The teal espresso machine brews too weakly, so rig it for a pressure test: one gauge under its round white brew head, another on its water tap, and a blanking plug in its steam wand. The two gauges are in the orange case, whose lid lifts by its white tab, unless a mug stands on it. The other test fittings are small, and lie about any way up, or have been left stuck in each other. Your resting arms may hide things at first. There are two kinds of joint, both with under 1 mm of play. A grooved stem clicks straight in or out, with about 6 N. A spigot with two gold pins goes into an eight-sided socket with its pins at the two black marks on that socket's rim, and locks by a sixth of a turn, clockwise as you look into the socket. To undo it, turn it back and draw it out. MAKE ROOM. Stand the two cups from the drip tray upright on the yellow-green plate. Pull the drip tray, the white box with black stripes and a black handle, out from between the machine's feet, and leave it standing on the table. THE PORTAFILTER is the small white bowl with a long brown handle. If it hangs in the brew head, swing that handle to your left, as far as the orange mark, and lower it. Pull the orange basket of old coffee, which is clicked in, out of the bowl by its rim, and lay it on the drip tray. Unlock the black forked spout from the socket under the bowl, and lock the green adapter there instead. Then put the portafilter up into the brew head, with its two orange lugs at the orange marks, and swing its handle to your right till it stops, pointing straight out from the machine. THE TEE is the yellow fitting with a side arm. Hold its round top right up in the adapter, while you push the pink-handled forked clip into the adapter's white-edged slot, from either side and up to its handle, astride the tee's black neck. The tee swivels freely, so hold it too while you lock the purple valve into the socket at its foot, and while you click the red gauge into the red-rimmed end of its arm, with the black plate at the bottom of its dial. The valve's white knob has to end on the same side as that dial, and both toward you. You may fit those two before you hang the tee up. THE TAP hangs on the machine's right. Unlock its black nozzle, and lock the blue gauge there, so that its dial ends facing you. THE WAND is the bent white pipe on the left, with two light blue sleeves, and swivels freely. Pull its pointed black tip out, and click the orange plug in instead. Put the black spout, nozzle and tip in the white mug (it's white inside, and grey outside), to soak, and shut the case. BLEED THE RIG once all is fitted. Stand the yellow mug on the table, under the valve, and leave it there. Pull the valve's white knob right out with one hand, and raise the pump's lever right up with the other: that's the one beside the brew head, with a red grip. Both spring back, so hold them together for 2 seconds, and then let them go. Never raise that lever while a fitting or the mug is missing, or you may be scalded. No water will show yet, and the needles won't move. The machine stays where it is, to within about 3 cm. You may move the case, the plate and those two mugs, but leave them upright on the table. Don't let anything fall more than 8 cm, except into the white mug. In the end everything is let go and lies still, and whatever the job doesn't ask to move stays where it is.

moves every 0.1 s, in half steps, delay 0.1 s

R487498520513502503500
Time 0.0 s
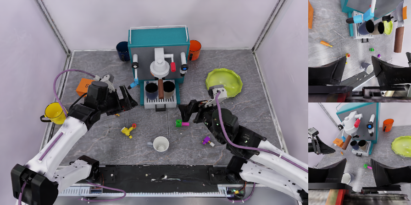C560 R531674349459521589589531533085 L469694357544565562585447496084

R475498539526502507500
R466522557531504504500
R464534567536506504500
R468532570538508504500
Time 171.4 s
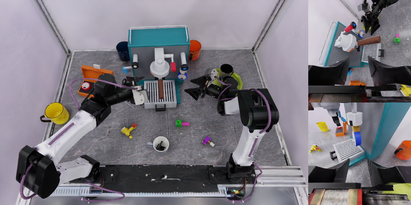C560 R537710394415502552552502585061 L489676370584525548519569430060

R513458504519560506500
R515454504521564505500
R517448503521564505500
R519446502521564505500
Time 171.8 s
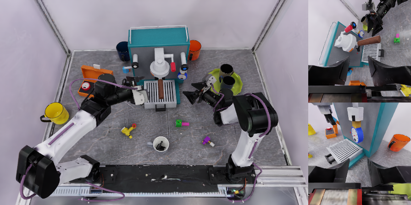C560 R536712391427502568568501573061 L489676370584525548519569430060

R523444502519564506500
R525444501518564504500
R525442501518562504500
R525442501518562504500
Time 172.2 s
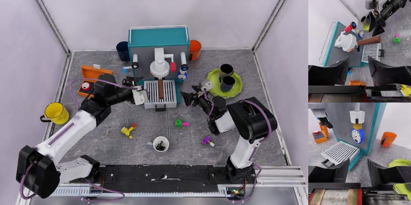C560 R535710388447500585585499553061 L489676370584525548519569430060

R525444501518560504500
R526448498515560504500
R524448499515558504500
R522444500516556505500
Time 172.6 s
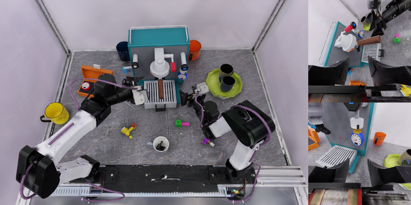C560 R534708387466498594594498534061 L489676370584525548519569430060

R518442504516552505500
R512438510519550506500
R508442512516546505500
R505454511513542504500
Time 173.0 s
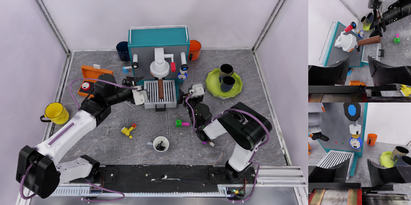C560 R533703387485494599599497515061 L489676370584525548519569430060

R503468510510538502500
R500474509508534503500
R500478509507530501500
R499476507506528504500
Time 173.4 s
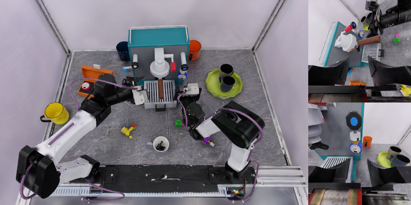C560 R531700388498490599600498502061 L489676370584525548519569430060

R499476507506526504500
R496478506505524502500
R496482506505524502500
R495484507505524502500
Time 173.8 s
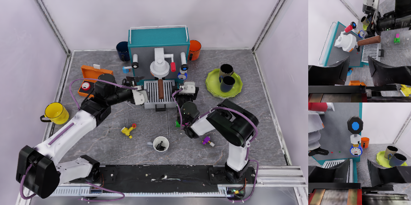C560 R530699390509488599600499491061 L489676370584525548519569430060

R489484510505522502500
R484484508505518502500
R488484504504514503500
R495488498503510501500
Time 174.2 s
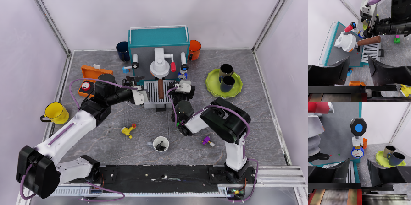C560 R528698392517487598598500483061 L489676370584525548519569430060

R500490496502506499500
R498490496
R496492497
R496492497
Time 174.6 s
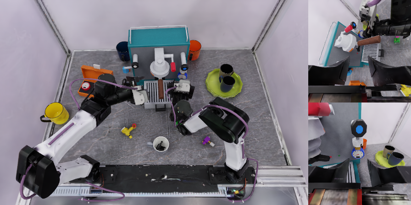C560 R528698392519486597598500481061 L489676370584525548519569430060

R496492497
R497494499
hold
hold
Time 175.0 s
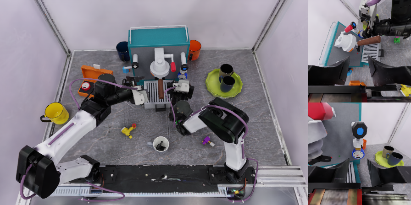C560 R528697392520486597598500480061 L489676370584525548519569430060

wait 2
R499498512
R500496522502498499500
R502496530
R504500534
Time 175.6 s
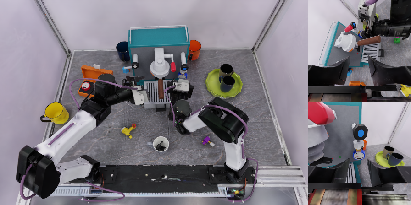C560 R527696393521485597598501479061 L489676370584525548519569430060

R508500534499498498500
R505500533
R500504522
R496508515498496496500
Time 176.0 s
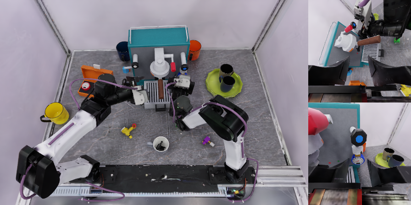C560 R529694397523484596597501477061 L489676370584525548519569430060

R496510509496494497500
R496510509496494497500
R496506506
R496504506
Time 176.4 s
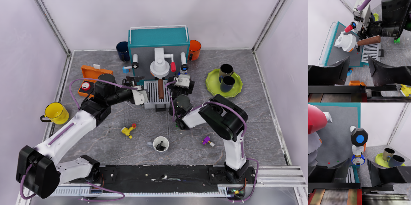C560 R529695398522484596597500477061 L489676370584525548519569430060

R498502505
hold
hold
hold
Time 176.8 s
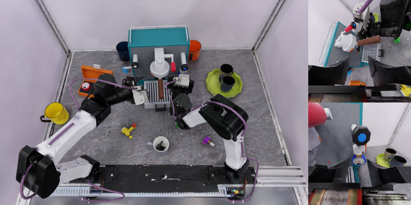C560 R528696399520485597598499480061 L489676370584525548519569430060

R501496497
R504494498
R504494498
R504494498
R504494498
R504494498
R504494498
R504494498
R502496499
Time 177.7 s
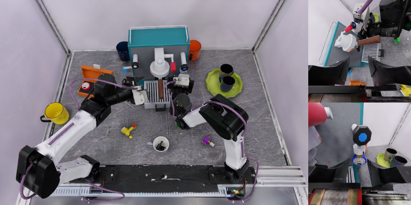C560 R528696399519485597598499480061 L489676370584525548519569430060

hold
hold
hold
R502500499500502500460
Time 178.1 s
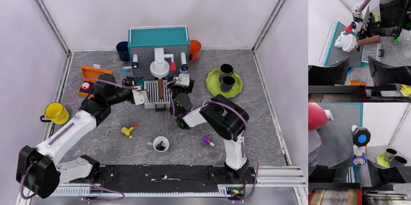C560 R528695399520485597598500480061 L489676370584525548519569430060

R502502499500502500460
R502500499500502500460
R497500499501500502460
R497500499501500502460
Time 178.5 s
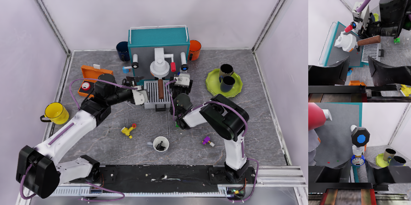C560 R529695399520485597598499479046 L489676370584525548519569430060

R497500499501500502460
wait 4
R494500501500484500490
R487500500500468500490
R487500500500456500490
R486498498500450500490
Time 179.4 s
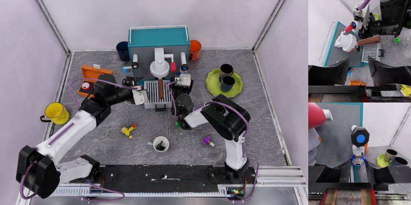C560 R529695399517485597598499483046 L489676370584525548519569430060

R490500498500452500490
R493500499498454501490
R493500499498468501490
R492500497498480501490
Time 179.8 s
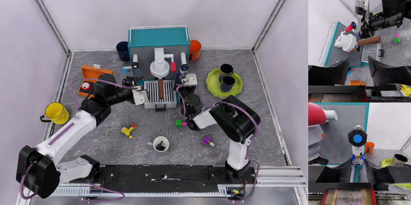C560 R529695399494484599600499506046 L489676370584525548519569430060

R495500498498488501490
R495500498498490501490
R495500498498490501490
R495500498498490501490
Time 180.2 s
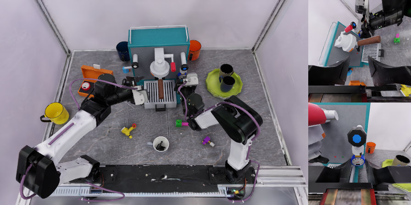C560 R529695399491485598600499509046 L489676370584525548519569430060

R495500498498492501490
R495500498498492501490
R495500498
R497500499500498500490
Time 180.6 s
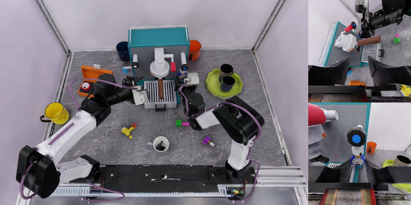C560 R529695399489485598599499511046 L489676370584525548519569430060

R502500499502502499490
R502500499502502499514
R502500499502502499512
R502500499502502499512
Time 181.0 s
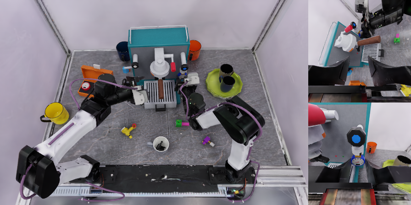C560 R529696399488486598599500512051 L489676370584525548519569430060

R503496501
R505496502502508499500
R507496501502508499500
R507496501502508499500
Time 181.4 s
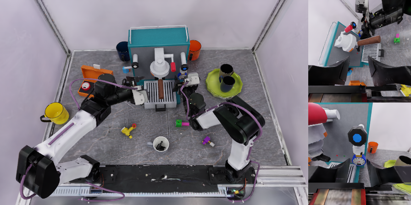C560 R528696398486486598599500514057 L489676370584525548519569430060

R508498503502508499500
R506500504501506497500
hold
R499504503
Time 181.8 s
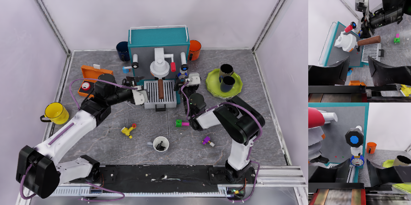C560 R529695399489485598599500511057 L489676370584525548519569430060

R496502502
R495502503
R494502501
R494504501
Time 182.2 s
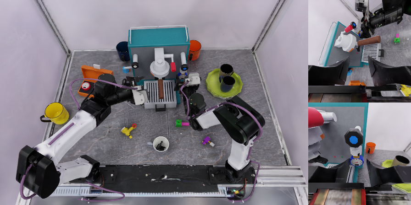C560 R530695399490484598600499510057 L489676370584525548519569430060

R496506500
R496508500
R498506501
R498506501
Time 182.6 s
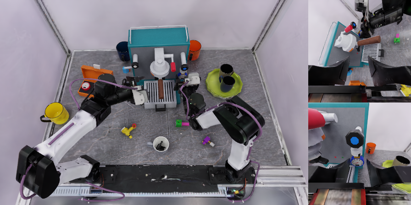C560 R529695399490484598599500510057 L489676370584525548519569430060

hold
hold
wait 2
R505504479 L475502504511478513481
R510506457499504503500 L450506507521454523481
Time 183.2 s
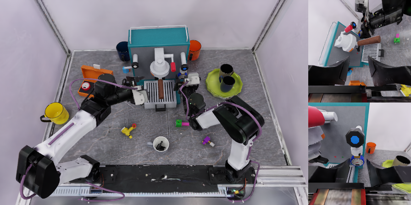C560 R529695399490485598599499510057 L489676370584525548519569430060

R514516444495504498500 L445506494528442529486
R522516437491504496500 L453508479530440532500
R539498449487508493500 L468510476529442530500
R551490459484510490500 L475512477526442530500
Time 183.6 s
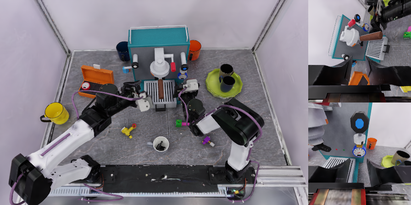C560 R529700393488490599599497512057 L485675368572525565525578442041

R563492460477512485500 L482512478525444528500
R572506457470514479500 L488502477528446524500
R585514451463516476500 L496498479529450521500
R594518446458520474500 L502504481526454521500
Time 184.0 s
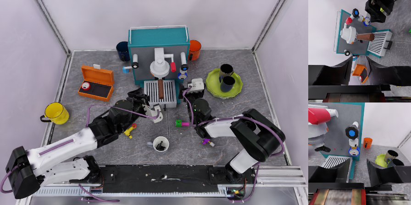C560 R535693387491495600599493508057 L488677360553525581524587458041

R599520444456520475500 L505506484523456520500
R602522440455520473500 L508502485522460518500
R601520438453520474500 L509496487521462516500
R601512438453520474500 L513488489522464513500
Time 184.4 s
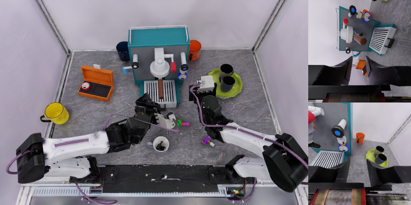C560 R548689380499509600599485502057 L493680356538523590518593469041

R600500436454520476500 L516478492521466512500
R605498432454522476500 L521470492521470507500
R611496427452522475500 L520470495521472505500
R614490423452522475500 L518474496519474506500
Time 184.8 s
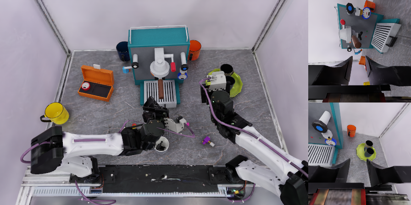C560 R561683373509523597597476497057 L496682354525518595513597478041

R608484430458520479500 L514478497516478505500
R593480436464518482500 L514478497514480506500
R569488450471512487500 L513478498513482504500
R551490463479508490500 L513480500512484505500
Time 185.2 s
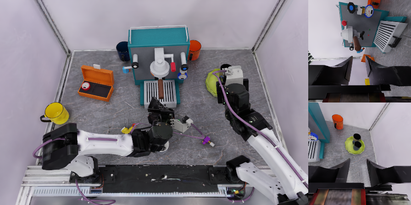C560 R576676366523535591594468489057 L499682354517513598510598485041

R530498476487504496500 L513482500512484505500
R517500485494502496500 L513484498509486504500
R508500489 L513484498509486504500
R505498493 L511484499509486504500
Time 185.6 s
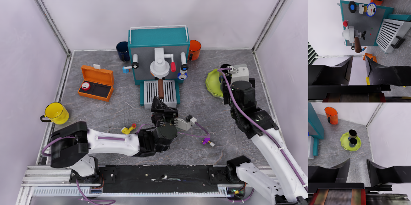C560 R580675363527540588593465488057 L501682355511510599507599490041

R505498493 L512484501509486504500
R505498493 L511486504510486506500
R505498493 L511486504509488504500
R505498493 L509486504509486504500
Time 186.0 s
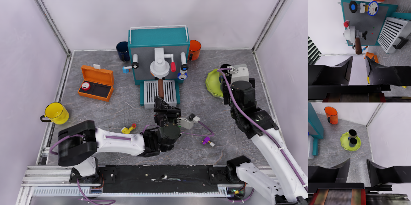C560 R580675363527540588593464488057 L502681355506506600505600493041

R505498493 L508486507509486504500
R504498494 L510484506509486504500
L510492506507488505500
L511496508505488506500
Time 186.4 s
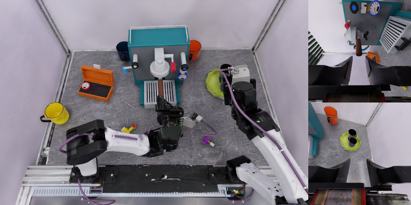C560 R581674362527540588593464488057 L504681356502503600503600497041

L507496505504490504500
L504494504504492503500
L500492504503494501500
L499492503
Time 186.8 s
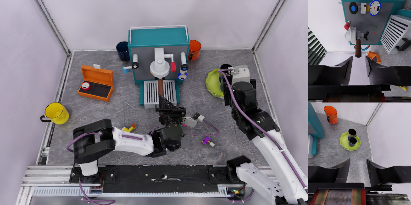C560 R581674362527540588593464488057 L505682357499501600501600499041

L502494504
L501496502
L502498504
hold
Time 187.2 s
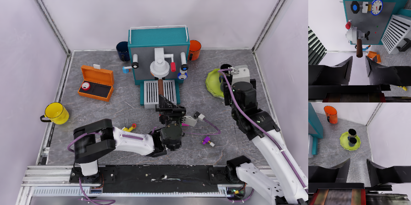C560 R581674362527540588593464488057 L505681357498500600501600500041

hold
hold
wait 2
L504500512500502500494
L505500524501504502494
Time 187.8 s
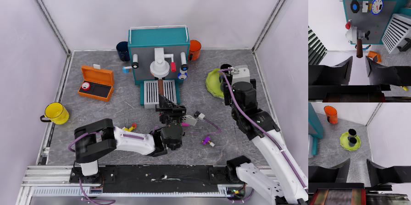C560 R581674362527540588593464488057 L505681357497500600500600500041

L504500536
L503502541
L507502541499504503500
L509500540
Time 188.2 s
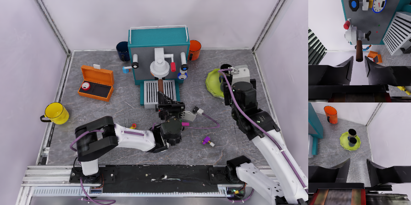C560 R581674362527540588593464488057 L503681361495500600500600500036

L511500539499506503500
L511504539499506503500
L511508539499506503500
L511508539499506503500
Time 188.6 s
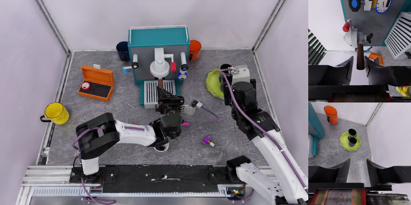C560 R581674362527540588593464488057 L503680368493500600500600500036

L509506536499506503500
L510504533499508503500
L508502530499506503500
L507502528499506503500
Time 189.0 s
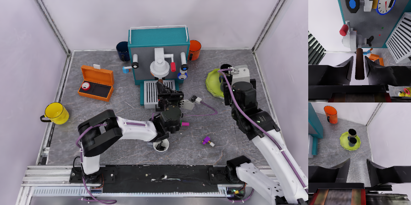C560 R581674362527540588593464488057 L503681374493499600500600501036

L508504521499506503500
L508504512499506503500
L511504504497506504500
L512502501499506503500
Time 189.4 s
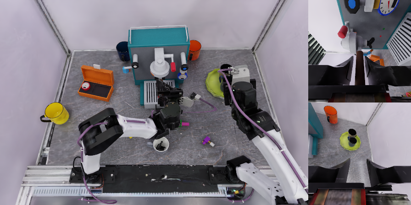C560 R581674362527540588593464488057 L502681377492499600500600501036

L510502502499506503500
L510502502498506501500
L510502502
L510502502
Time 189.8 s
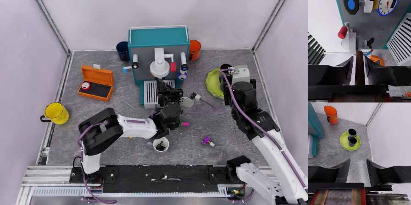C560 R581674362527540588593464488057 L503681377493500600499600500036

L507500501
hold
hold
hold
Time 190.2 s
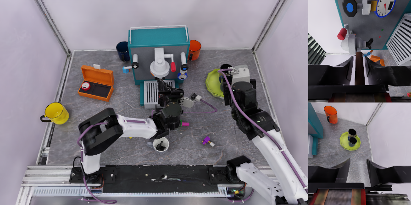C560 R581674362527540588593464488057 L503681377494500600498600500036

L500498500501502497465
L500498500502500499465
L498496501502500499477
L498496501502500499479
